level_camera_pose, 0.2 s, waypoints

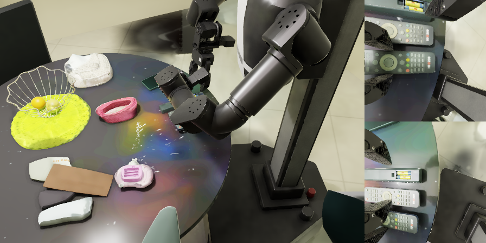R 61 967 1130, -13 98 -14, 46 -6 -89, 69. L 54 1030 1003, 39 91 17, 41 0 -91, 47. Camera 1060, 0 72 69, 100 0 0
R515742533487598486546494411069 L514757501539591517541500409047

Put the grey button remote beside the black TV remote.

R515742533486598486546494411070 L514758501539591517541500409004
